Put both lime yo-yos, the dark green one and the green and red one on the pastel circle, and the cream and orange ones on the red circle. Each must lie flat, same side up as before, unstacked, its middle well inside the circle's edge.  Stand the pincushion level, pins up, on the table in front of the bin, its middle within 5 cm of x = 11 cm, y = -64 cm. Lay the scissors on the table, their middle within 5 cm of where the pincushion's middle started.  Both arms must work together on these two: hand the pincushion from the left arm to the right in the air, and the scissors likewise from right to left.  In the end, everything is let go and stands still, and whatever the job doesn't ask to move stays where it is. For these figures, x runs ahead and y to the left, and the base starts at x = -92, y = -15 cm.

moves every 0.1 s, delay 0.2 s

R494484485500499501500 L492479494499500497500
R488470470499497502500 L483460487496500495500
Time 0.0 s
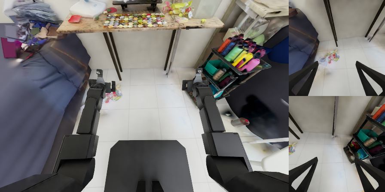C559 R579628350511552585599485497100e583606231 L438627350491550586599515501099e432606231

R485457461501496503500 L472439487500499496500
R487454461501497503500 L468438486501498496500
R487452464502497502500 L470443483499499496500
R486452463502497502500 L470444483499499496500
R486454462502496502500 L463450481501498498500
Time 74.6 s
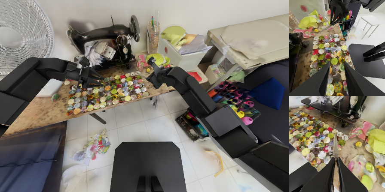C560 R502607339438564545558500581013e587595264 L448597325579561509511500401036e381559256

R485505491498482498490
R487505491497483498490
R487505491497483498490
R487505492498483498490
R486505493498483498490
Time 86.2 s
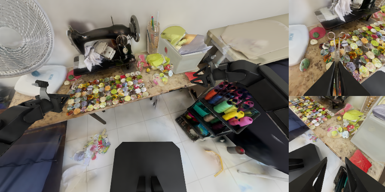C560 R562602335436568534547500588048e628568251 L399609311511561578599500485011e375557202

L473496491501482500490
L473496491501482500490
L473497491501482500490
L472496492501482500490
L472495493502482500490
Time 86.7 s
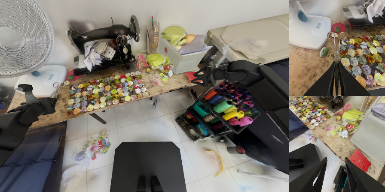C560 R563602336436568535548500588048e628568251 L384609307485562577598499520011e381562195

L471494494502482501490
L470493496502481501490
L469493497502481501490
L469495497503481500490
L467497495502481500490
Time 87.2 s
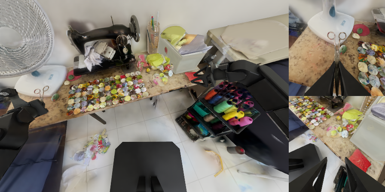C560 R563603336436568535548500588048e628568251 L370610301460562567586500551011e385569194

L469500495501480500490
L470501496501480501490
L474509499501481500490
L476517498500482500490
L485514499499489500490
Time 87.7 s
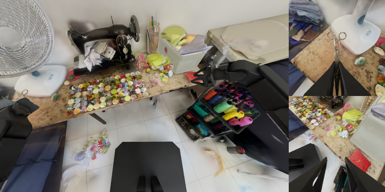C560 R563603336436568535548500588048e628568251 L354609298439561551563499577011e388576200

L489514500499492500490
L489514501500491500490
L490516503500490500490
L492514502499493500490
L493510502499495500490
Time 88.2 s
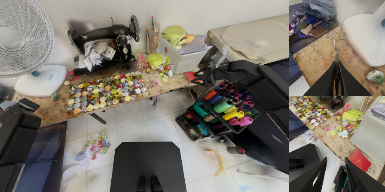C560 R563603336436568535548500588048e628568251 L347616297430561537546498589011e392582207

L495508501500497500490
L499508502
L501508501
L499505501
L499504502
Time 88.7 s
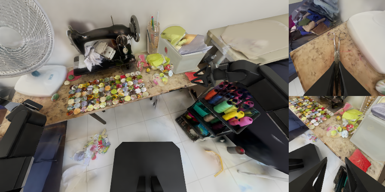C560 R563603336436568535548500588048e628568251 L345621297428562533541499591011e394585211

L499505502
L500504502
hold
L499498502
L499498502
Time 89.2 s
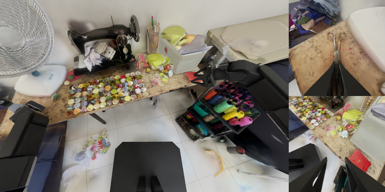C560 R563603336436568535548500588048e628568251 L345624296428561532541500591011e395586211

L499498502
hold
hold
hold
hold
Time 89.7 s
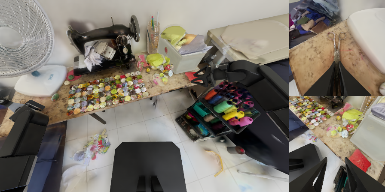C560 R563603336436568535548500588048e628568251 L345624297428561533541499591011e395586211

L500500500500500500522
L500500500500500500522
L500500500500500500519
hold
hold
hold
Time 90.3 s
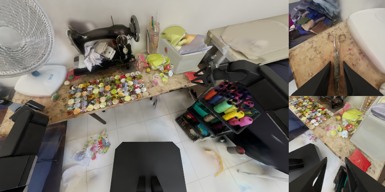C560 R563603336436568535548500588048e628568251 L345624297428561533540499591031e395586212

hold
L500495500
L500491500
L501486500
L502482500
L509478497
L517477493
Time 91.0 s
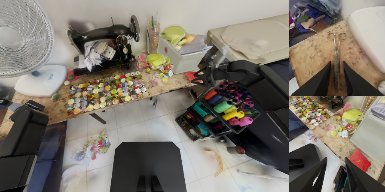C560 R563603336436568535548500588048e628568251 L346623297429563532539498592031e395586211

L526487506500510502500
L528494522500517502500
L519496518499513501500
L518495518499513501504
L522494524500517501505
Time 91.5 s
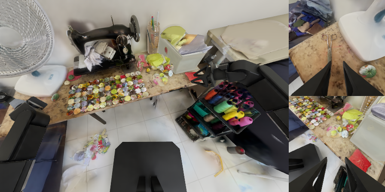C560 R563603336436568535548500588048e628568251 L354617301432561540549498587031e394584210

L520496519500513501500
L520496519500513501500
L523495525500517501500
L518493520501513501500
L518492521501512501500
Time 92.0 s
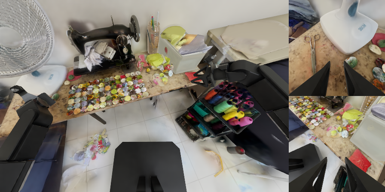C560 R563603336436568535548500588048e628568251 L364618310443562554569499573035e392583211

L524495526500516500500
L519495522500513501500
L515495520500512501506
L520498523500516501506
L515498518500512501500
